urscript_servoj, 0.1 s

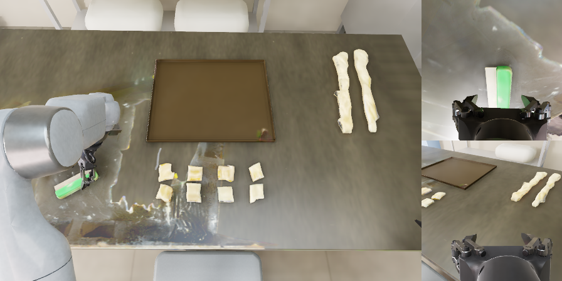R joints 56 -42 -67 96 36 -25 -78, 302 -569 149, 71 38 -60, 50 -87 3, 89. L joints 118 84 -24 -81 -80 41 52, 433 424 33, -31 47 -83, -83 -56 0, 89. Camera 143 9 843, 47 -1 -88, 0 -100 1
servoj([0.9699, -0.7245, -1.1656, 1.6721, 0.6307, -0.4418, -1.3587]) # right
rq_move(0) # right
servoj([2.0519, 1.4611, -0.4264, -1.4129, -1.4007, 0.7146, 0.9162]) # left
rq_move(0) # left

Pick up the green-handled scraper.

servoj([2.0608, 1.4607, -0.4268, -1.4091, -1.4057, 0.7142, 0.9092]) # left
